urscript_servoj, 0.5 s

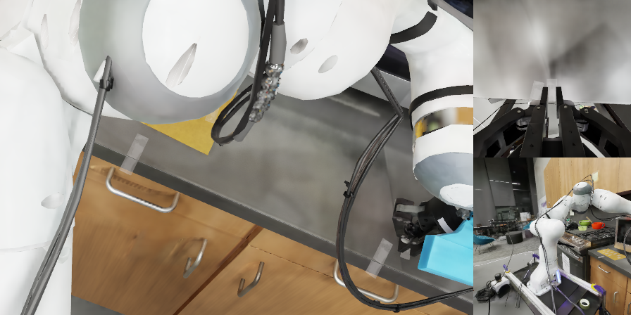R joints -1 54 -71 -116 64 120 -82, 252 -531 184, 1 -2 -100, -37 -93 1, 13. Camera 3 2 1008, 39 -33 -86, -13 -95 30
servoj([-0.0089, 0.9447, -1.2309, -2.0183, 1.1244, 2.0885, -1.4320])
rq_move(218)

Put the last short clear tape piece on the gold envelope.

servoj([0.2427, 0.9051, -1.3197, -2.1329, 1.0963, 2.0703, -1.2601])
rq_move(255)
